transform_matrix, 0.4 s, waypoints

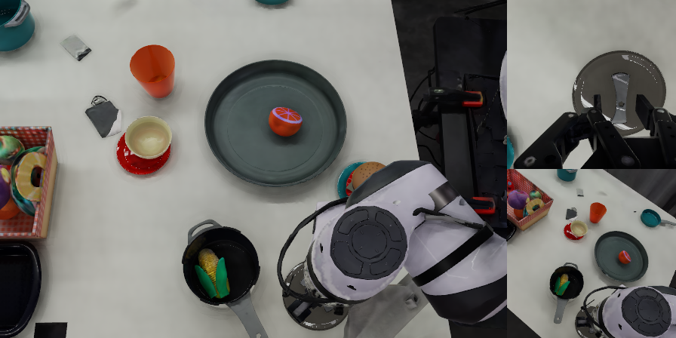R 419 264 28, 0 0 -100, 70 71 0, 44. Camera 516 377 831, 3 -36 -93, -100 -7 0
matrix: -0.713 0.701 0.001 0.419 0.701 0.713 -0.003 0.264 -0.003 -0.002 -1.000 0.028; gripper: 0.044

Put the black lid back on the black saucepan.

matrix: -0.708 0.706 0.007 0.422 0.706 0.708 -0.004 0.266 -0.008 0.002 -1.000 0.025
